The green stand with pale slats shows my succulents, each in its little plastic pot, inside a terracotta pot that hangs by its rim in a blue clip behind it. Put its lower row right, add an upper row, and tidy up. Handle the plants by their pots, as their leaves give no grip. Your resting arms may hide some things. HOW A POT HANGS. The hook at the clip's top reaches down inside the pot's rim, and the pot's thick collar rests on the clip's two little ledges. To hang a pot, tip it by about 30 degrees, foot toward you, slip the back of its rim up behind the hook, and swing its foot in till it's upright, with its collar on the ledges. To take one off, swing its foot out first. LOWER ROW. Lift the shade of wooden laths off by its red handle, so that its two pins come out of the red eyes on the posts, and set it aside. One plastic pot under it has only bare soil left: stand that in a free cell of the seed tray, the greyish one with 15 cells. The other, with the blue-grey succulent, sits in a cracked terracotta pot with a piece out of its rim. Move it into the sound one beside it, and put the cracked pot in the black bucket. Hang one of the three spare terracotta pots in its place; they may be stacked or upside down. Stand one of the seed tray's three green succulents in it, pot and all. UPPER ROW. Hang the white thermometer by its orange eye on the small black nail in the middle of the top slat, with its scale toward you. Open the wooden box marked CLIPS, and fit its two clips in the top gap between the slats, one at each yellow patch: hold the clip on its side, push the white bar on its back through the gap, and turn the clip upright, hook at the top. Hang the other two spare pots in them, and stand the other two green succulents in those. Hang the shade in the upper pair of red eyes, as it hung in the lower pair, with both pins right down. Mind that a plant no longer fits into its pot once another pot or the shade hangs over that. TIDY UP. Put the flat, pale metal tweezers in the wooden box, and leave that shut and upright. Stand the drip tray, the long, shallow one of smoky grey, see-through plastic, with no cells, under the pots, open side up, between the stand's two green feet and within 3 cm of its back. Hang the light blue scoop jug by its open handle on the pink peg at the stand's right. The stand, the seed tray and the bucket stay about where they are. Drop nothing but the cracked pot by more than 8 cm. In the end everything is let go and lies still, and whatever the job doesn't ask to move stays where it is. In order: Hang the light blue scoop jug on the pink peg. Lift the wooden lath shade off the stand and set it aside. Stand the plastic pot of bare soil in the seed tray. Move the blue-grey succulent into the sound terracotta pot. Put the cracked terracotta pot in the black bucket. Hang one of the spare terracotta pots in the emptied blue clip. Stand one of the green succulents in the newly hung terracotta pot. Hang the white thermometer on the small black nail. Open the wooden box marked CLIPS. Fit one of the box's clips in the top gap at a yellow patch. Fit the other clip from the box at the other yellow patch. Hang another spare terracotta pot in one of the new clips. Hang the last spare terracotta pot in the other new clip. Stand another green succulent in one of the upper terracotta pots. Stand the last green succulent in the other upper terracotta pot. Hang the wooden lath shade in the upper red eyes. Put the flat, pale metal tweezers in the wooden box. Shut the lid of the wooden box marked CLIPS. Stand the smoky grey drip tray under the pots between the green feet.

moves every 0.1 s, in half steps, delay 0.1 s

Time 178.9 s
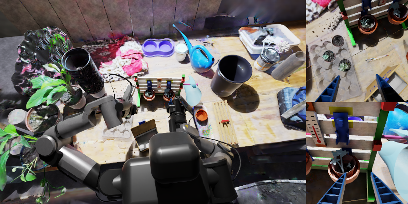C567 R537752364497549587600495506044e592746278 L471720340514588545595501468060e404672284

R604526452464482499500
R602526455472480505500
R608532452484480505500
R608534450492480505500
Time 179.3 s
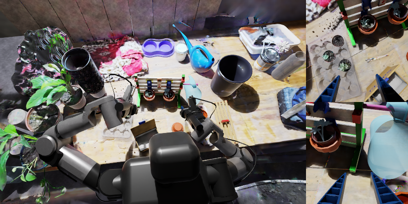C567 R554757354482568571597501524044e612735267 L471720340514588545595501468060e404672284

R609544442502482502500
R611544444510484501500
R611550438514484501540e536366366
R611548440518486500540e539332426
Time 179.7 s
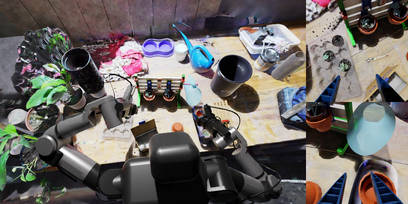C567 R573763345467562571592503540050e626717239 L471720340514588545595501468060e404672284

R572538455510492499540e526386472
R540526472500498498521e512446495
R511510491498500498509
hold
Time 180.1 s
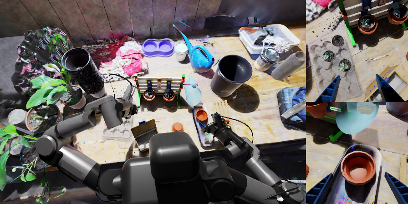C567 R584768338464558573590501544096e630699231 L471720340514588545595501468060e404672284

hold
hold
hold
R490510519
R481522534
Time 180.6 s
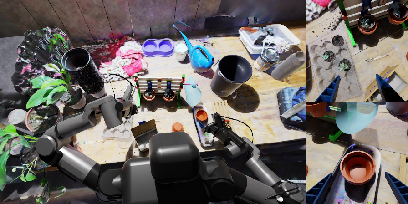C567 R584768338464558573590500544096e630699231 L471720340514588545595501468060e404672284

R481522536
R484516528
R488514521
R488514521
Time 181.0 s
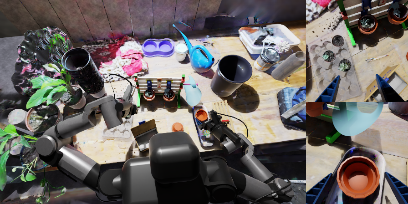C567 R581772344464558573589499545096e629709235 L471720340514588545595501468060e404672284

R493510513500500500460e501508516
R498504504500500502460e503496508
R500502500500498500460
R502502498500500500460
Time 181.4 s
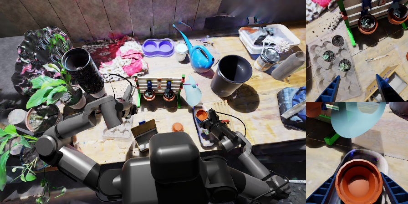C567 R580774347464558573589500545078e629711237 L471720340514588545595501468060e404672284

R500502498500500500460
R500502498500500500460
hold
hold
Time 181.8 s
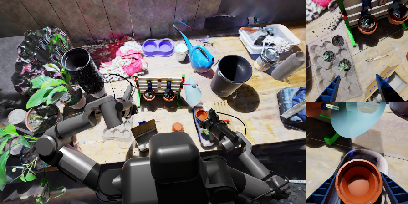C567 R580774347463558573589500545078e629711237 L471720340514588545595501468060e404672284

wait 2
R500468500
R500436500
R478424504494498501490
R458436502488498503490
R422456505481496508490e516484569
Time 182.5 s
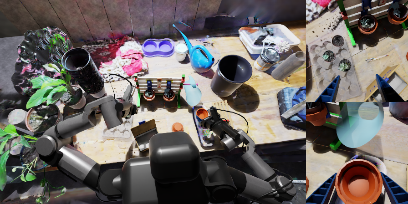C567 R577764346463561570590503544078e631706240 L471720340514588545595501468060e404672284

R396476505475496512490e515492603
R386474510473490510490
R387462514471488511490
R408432524473488509490
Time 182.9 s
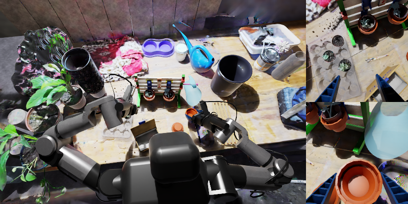C567 R558761345456571555588521544078e632704258 L471720340514588545595501468060e404672284

R424408531474486506490
R451388541482488502490e474450607
R468380543486488499490e468454595
R465396555487504489490
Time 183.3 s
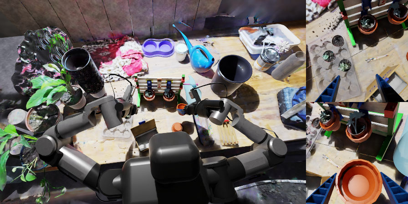C567 R545745349449579535583534545078e627698283 L471720340514588545595501468060e404672284

R446412569486520481490
R426454573491534471490
R420488575497546462490
R419518564498548458490
